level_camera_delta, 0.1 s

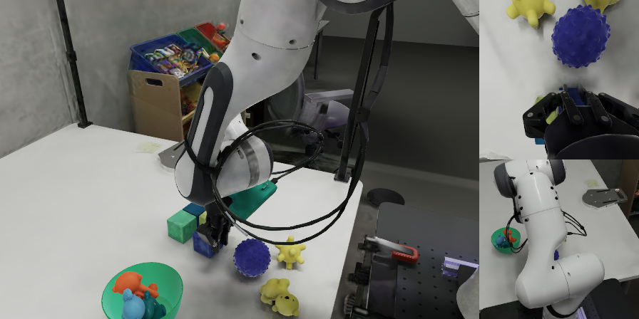R -47 606 669, -2 100 1, -56 -1 -83, 30. Camera 644, 0 49 87, 100 0 0

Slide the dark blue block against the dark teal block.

R488506512499501497500
